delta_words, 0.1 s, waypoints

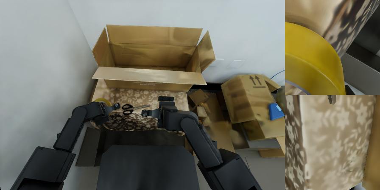R 98 535 218, 0 84 54, 3 -54 84, 94. L -225 627 219, -10 97 21, 42 23 -88, 25. Base. Camera 653, -1 87 49, 100 1 0

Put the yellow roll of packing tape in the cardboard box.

R up 1 away 1 open 1 L right 23 up 37 away 1 tipaway 5 cw 2 tipleft 2 close 25 B500500499
